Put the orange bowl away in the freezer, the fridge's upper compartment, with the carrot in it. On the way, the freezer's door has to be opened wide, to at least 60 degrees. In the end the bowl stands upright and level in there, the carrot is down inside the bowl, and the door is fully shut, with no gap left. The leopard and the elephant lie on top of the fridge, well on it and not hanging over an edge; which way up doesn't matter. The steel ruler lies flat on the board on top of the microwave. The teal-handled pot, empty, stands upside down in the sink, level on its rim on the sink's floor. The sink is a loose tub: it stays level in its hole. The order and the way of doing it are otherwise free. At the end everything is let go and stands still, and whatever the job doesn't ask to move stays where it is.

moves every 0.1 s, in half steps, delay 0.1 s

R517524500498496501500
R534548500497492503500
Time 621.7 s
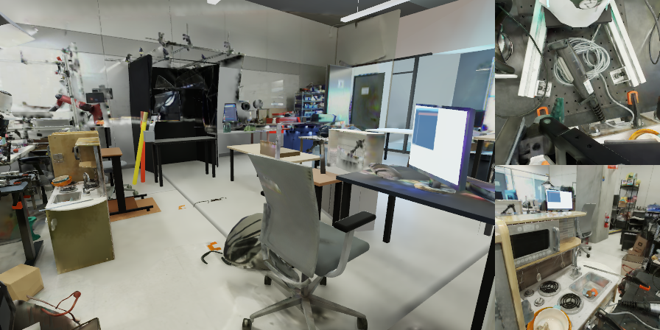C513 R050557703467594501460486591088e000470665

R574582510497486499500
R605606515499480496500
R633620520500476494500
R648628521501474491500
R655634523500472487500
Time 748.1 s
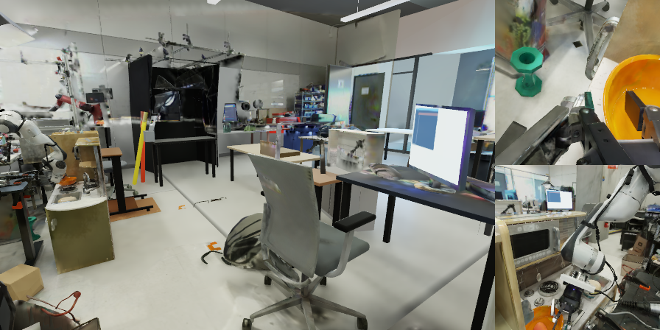C513 R074660787439556556555479581036e078523699

R501496497
R497496499
R496496499
R496498499
R497498497
R497498497
R497498497
R497498497
R497498497
R497498497
R497498497
R497498497
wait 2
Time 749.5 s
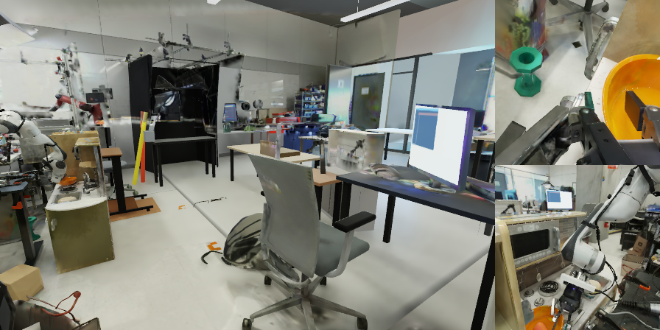C513 R074660787439556556555479581036e078523698

hold
hold
R501498497498502501464
R501496497498500501464
R501496497498500501466
R501498497500500500476
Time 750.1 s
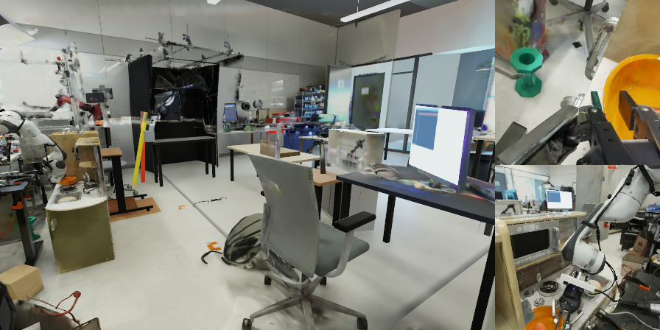C513 R074660787439556556555479581019e078523698

R499498498500500500485
R499500498500500500495
R500500500500500500495
R500500500500500500495
hold
R492468484
R486438467
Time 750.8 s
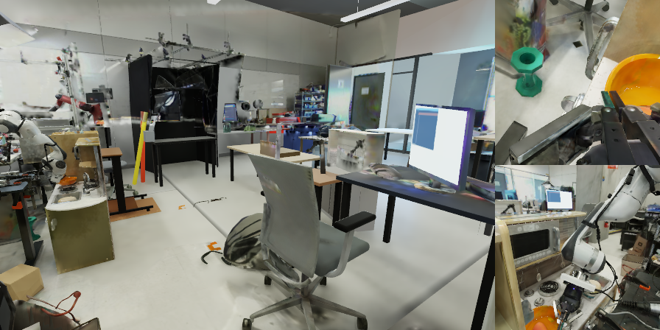C513 R074659787439556556555480581005e077521698

R485402442499504498495
R487376424499510498495
R493356411499520496495
R496346401498530494495
R497338399500536494495
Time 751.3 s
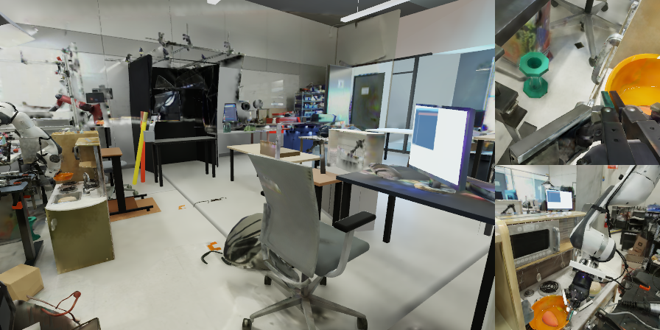C513 R073644777442558557559482578004e072505691

R499334398500540494495
R487338400500536494495
R474340405498530494495e318334491
R434368430500510494495e325360523
R401394455500494494495
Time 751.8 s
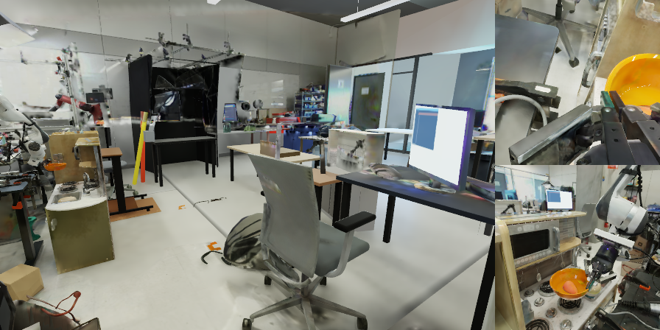C513 R073616760456557569576483562004e053478680

R364440489502468493495
R345476511504450494495
R336502527507442495495
R333516537509436497495
R336518557512442498495
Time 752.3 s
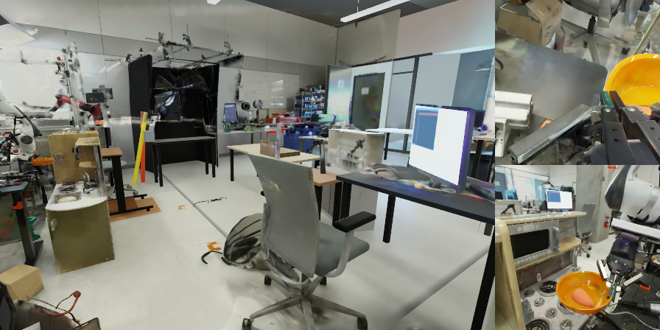C513 R047608758443558558561483577004e035466687

R342518574515448499495
R363518609519466500495
R381518636522482501495
R410518669522506503495e592564548
R433520690521524505495e604582554
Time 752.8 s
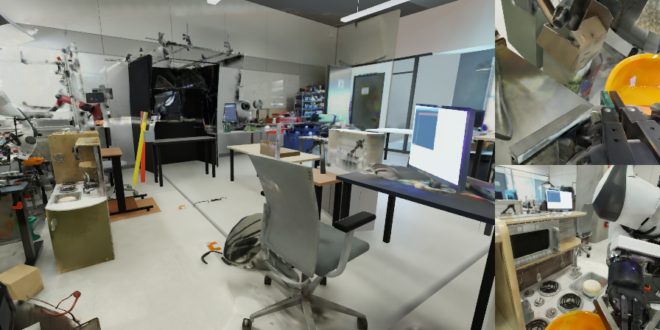C513 R018610772429555543540481590004e038469696

R465520702519540506495
R482522704517548507495
R507520691518552504495
R524520678520554503495
R545512665522554501495
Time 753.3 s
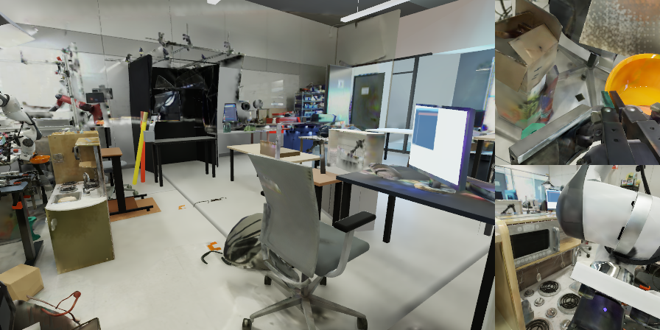C513 R010613803442551563560474576004e050479706

R556506656523554500495e558586549
R566502642523552500496e539570550
R571500632525552499495
R570498624525550499495
R571500615525548497496
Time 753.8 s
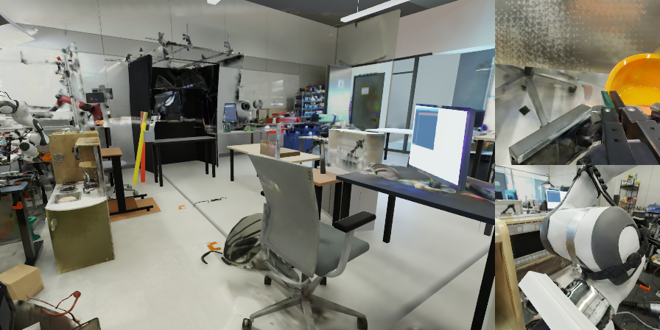C513 R019612827467540586581466547004e056490715

R572502610523548498496
R574504610523548500495
R569516598522544501496
R565530587517538500495e526582548
R548544568513526500496e527582539
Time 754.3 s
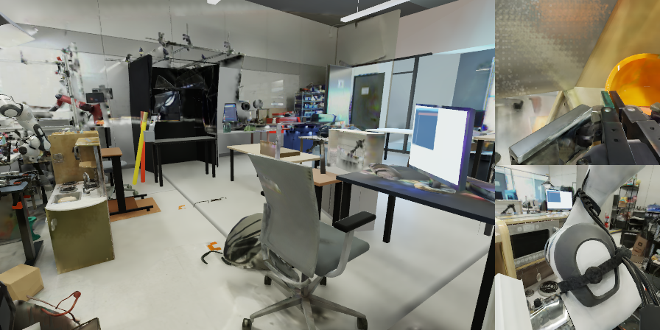C513 R031609844494526596591461516004e057496722

R534550552508514499496
R519544529504508501496
R510538511500504500495
R506526506
R503518508
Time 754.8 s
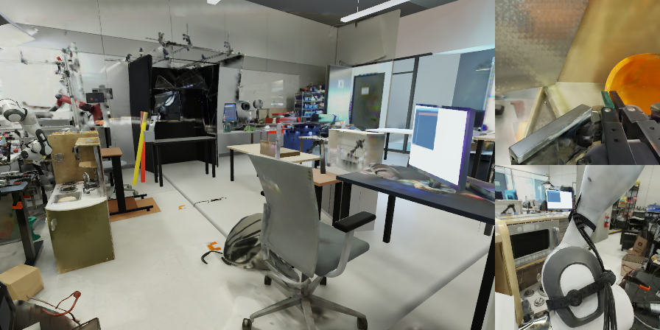C513 R036615849501522597592461508004e059503726

R503510509
R502510512
R502510512
R502510512
R502510510
R499508509
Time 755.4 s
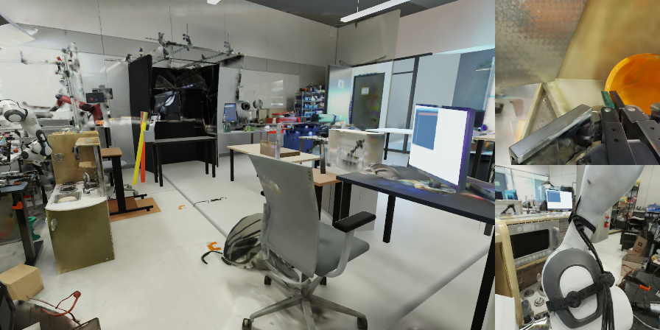C513 R036616849502522597592460508004e060504726

R498504505
hold
hold
hold
R501502496
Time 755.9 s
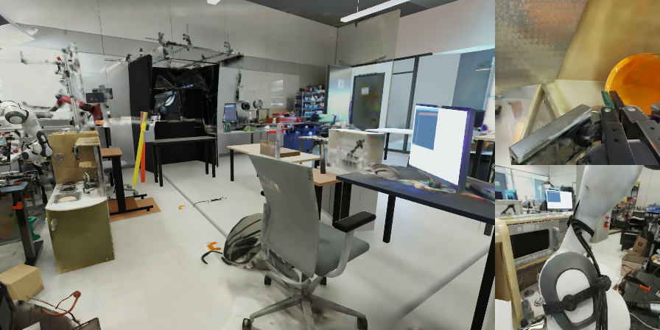C513 R036616850502521598592460507004e061507726

R501502496
R499502496
R499502496
R499502496
R499502496
R499502496
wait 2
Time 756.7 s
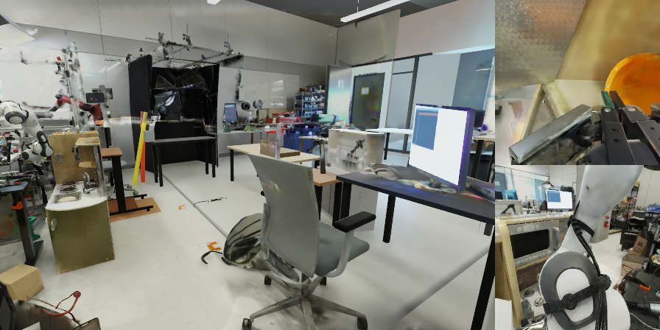C513 R036616850502521598592461507004e061507726

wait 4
R499502498498500501526
R499500498498500501526
R499500498501500502524
R503494501503502501515
R505492502503502501506
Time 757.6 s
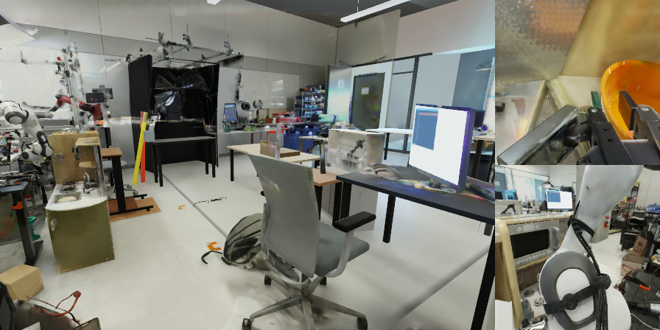C513 R036617850501523597592461509027e061507726

R505492502
R505492502
R503492503
R503492503
R503492503
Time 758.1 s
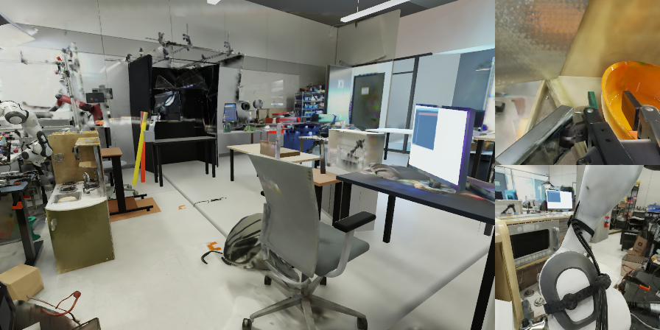C513 R036617850501523597592461508030e061507726

R503494501
R501496502
hold
hold
hold
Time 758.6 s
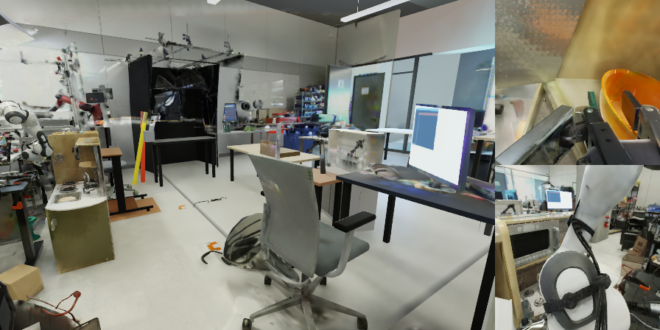C513 R036617850501522598592461507030e061506725

hold
R499470485
R498442471496502501500
R481438464502496489500
R463444462506488476500
R438466459508474452500
R419484457508464433500
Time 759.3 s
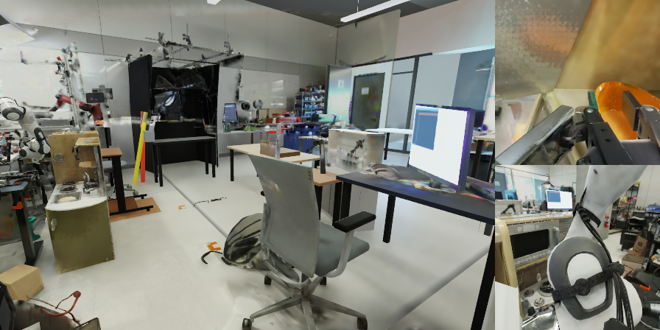C513 R034609847501521598590457508030e059500723

R415488446509454418500
R417484436508450410500
R443470406502442418500
R467458378494438425500
R494448353484436444500
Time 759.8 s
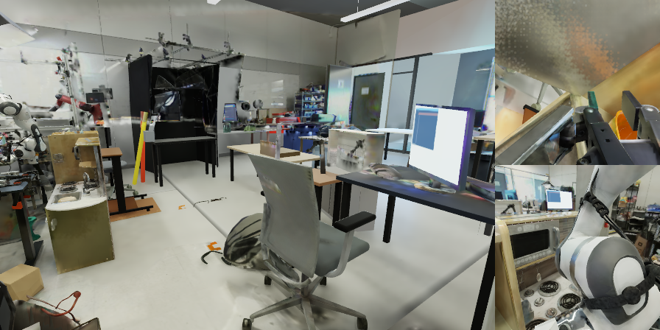C513 R020607836483520596558423526030e051490722

R512446338474436458500
R528444330471440472500
R534446328468442482500
R537444338463442479500
R535436349460440478500
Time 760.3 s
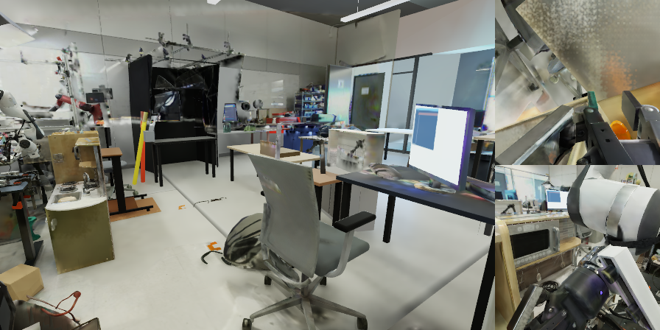C513 R024598809452536580526419552030e035470707

R519422393458440471500
R505412432457440462500
R483404493457444458500
R471400542458446455500
R462404590463454456500
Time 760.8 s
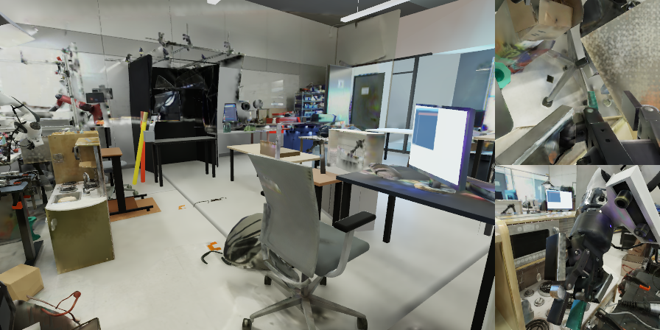C513 R026584794437562547491434575030e011460700

R460410619469460460500
R458414636473464465500
R457416647474466469500
R456414656472466470500
R455412663470466470500
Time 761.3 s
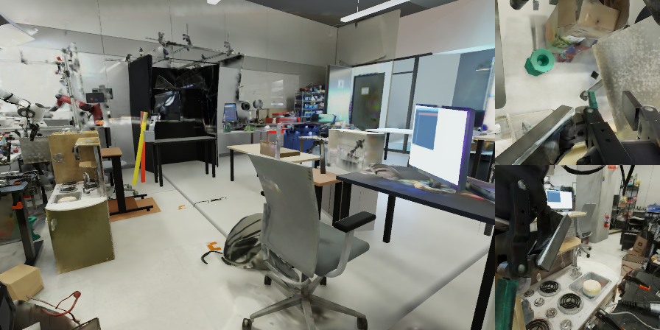C513 R015568811452586514456462581030e004461703

R467416650470468470500e633572626
R479422637471472472500e612586645
R487442598480478475500
R487458569490482478500
R499480545495488487500
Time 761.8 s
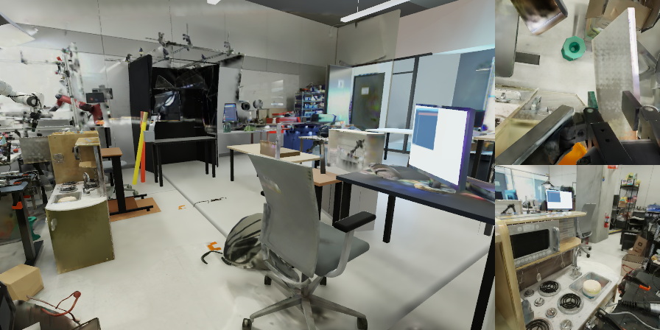C513 R004552830474596491435490575030e017467717

R508490529498492494500
R519498523499494498500
R523504522
R523506522
R518506521
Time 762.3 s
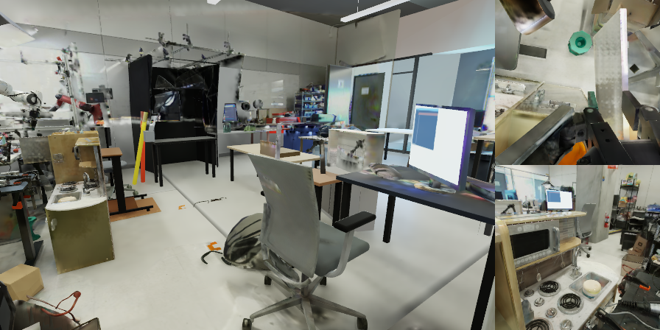C513 R003549832479597489433494574030e017469721

R514504521
R508504516
R503502509
R499498504
R499496498
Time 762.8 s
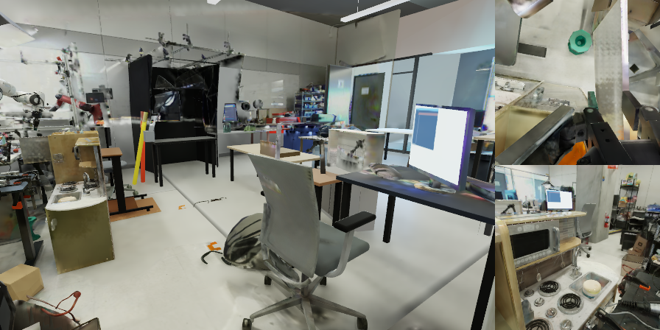C513 R005550835478597488432494573030e020471723

R499496496
R501496496
R501498496
R502498495
R502498495
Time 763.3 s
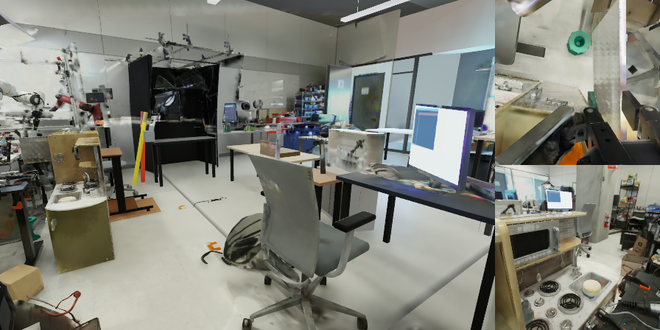C513 R005550835478597488431493572030e020471724

R502498495
R502498495
R502498495
R502500495
R502502495
R502504495
R501504496
R501504496
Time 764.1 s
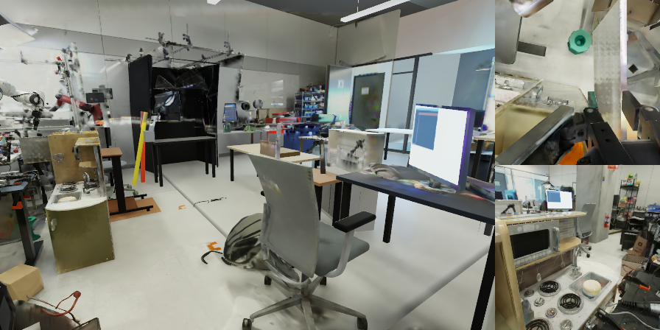C513 R005549835479597488431494572030e019471723

hold
hold
hold
R499498503
R497500503
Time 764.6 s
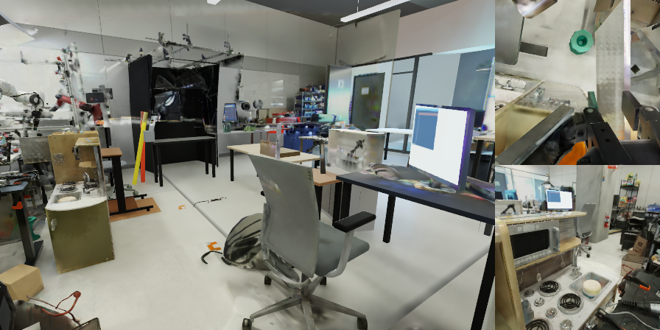C513 R005550834479597488431494572030e019471724

R497500503
R482510528499502503500
R470518551499502504500
R443528582498502505500
R422538609495504504500
R411540624495506504500
R409540624497508503500
R432564595498508501500
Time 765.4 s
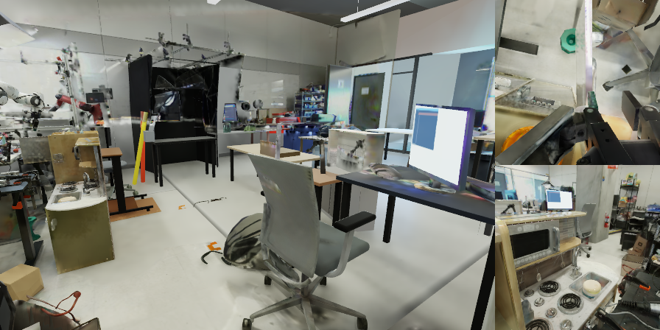C513 R000553846479597489430493571030e019478733

R457588564500508500500
R485602524499506498500
R501608502499504496500
R521580465500504494500
R534548437502504493500
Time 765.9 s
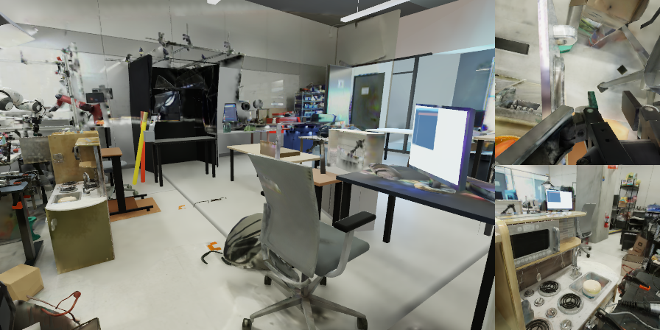C513 R000567852479597488430493571030e019485741

R554526419503510484500
R568512405503514473500e473414408
R579506408506516464500e455414406
R591508412507520455500
R599504426510522456500
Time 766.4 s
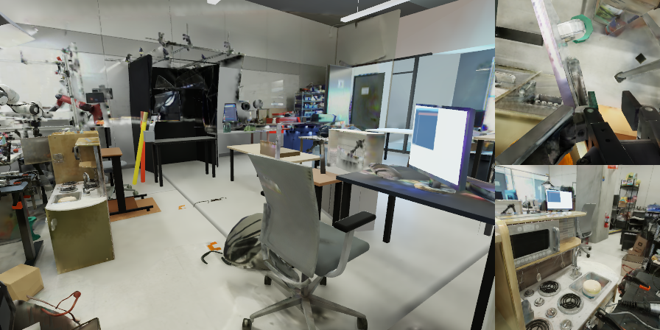C513 R000573841489599491433500574030e019476732

R607502438510522456500
R610500456510522458500
R611500473511522460500
R604502494512520462500
R598504511512518462500
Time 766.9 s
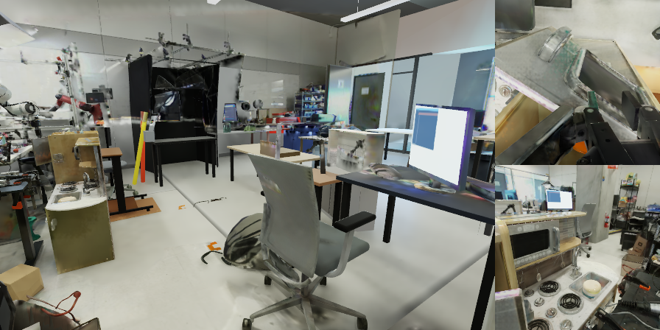C513 R018572831514599495443512581030e013468721

R580506528512516468500
R564508541510514475500
R543508544505510485500
R533510545501508491500
R522508539503506497500
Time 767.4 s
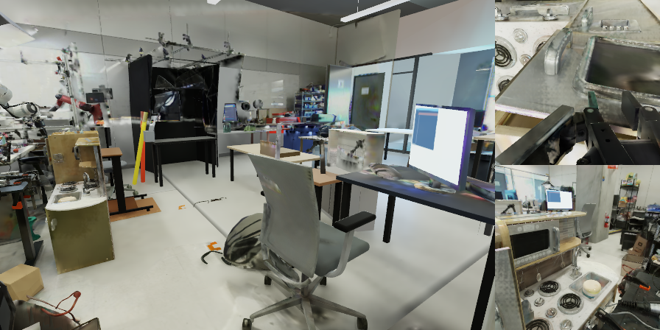C513 R033572832530595497451518586030e013468721

R518506525504504499500
R509506520
R503506520
R499506522
R499506520
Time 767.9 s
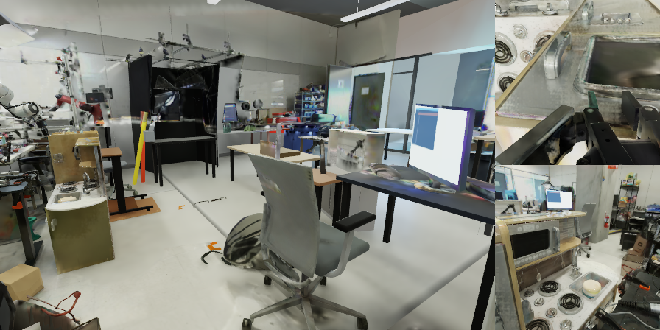C513 R036572833531595497453518586030e014469722

R499506520
R499506520
R497506516
R496506512
R498502507
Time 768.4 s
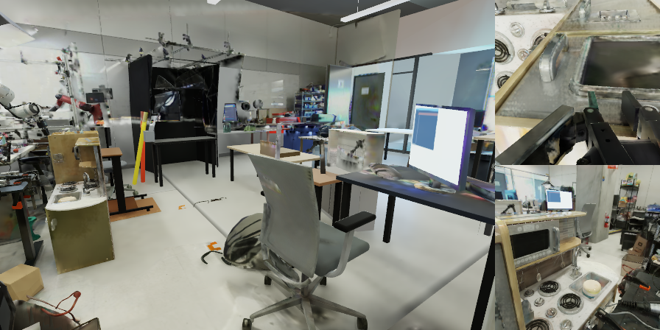C513 R036572835531595498453517587030e015469723

hold
hold
hold
R504498499
R487486475499502496530
R468474454496502495530
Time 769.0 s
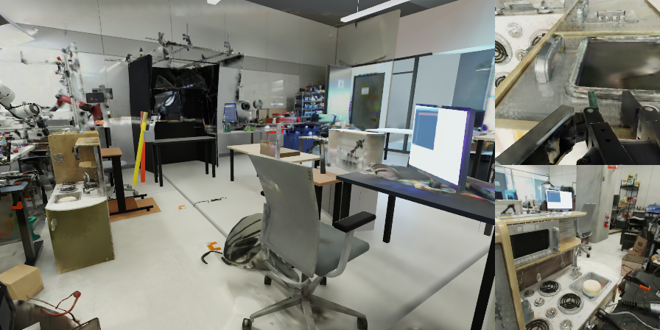C513 R036573836531595498453517587031e015470723

R465450427497500497528
R465430402497498497519
R484408380495500498509
R506394368
R517402371494498500500
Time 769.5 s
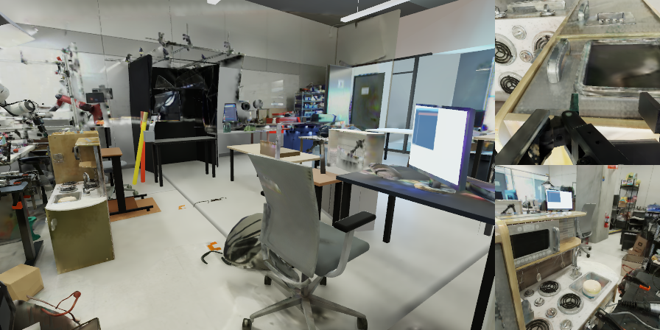C513 R032563831532595500454515587060e010465716

R518416379494498502500
R511438407494498502500
R508452433494498502500
R499476451492498503500
R494494460492498503500
